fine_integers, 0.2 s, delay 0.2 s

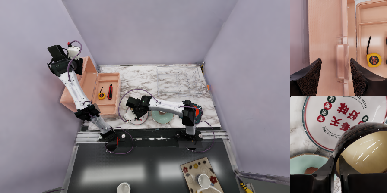R 152 75 125, 4 24 -97, 80 58 18, 7. L 364 491 383, 75 19 -63, -1 -96 -30, 49. Camera -167 41 950, 49 0 -87, -1 -100 0
15246,7453,12532,-13582,-27237,-3624,693,36419,49124,38295,-26098,1875,-11799,4923

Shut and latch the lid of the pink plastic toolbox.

14466,8028,11899,-13248,-27180,-3785,0,36100,49081,38489,-26033,1811,-11787,5002
